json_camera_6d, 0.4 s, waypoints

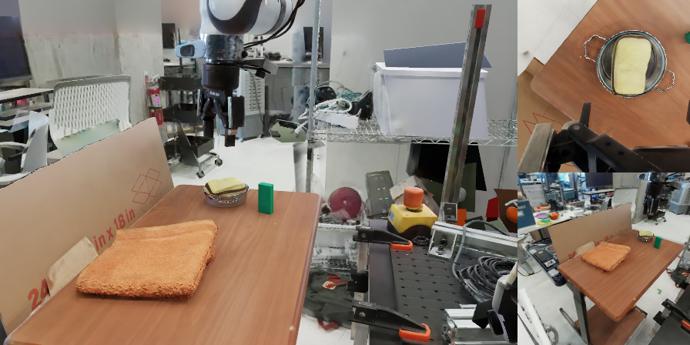R -84 -62 955, -4 96 28, 54 26 -80, 88. Camera 363, 0 -95 -30
{"arm": {"position": [-0.084, -0.062, 0.955], "rotation": [0.839, -0.119, 0.532, 0.543, 0.262, -0.798], "gripper": 0.088}}

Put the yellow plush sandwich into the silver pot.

{"arm": {"position": [-0.081, -0.057, 0.953], "rotation": [0.845, -0.113, 0.522, 0.533, 0.247, -0.809], "gripper": 0.088}}
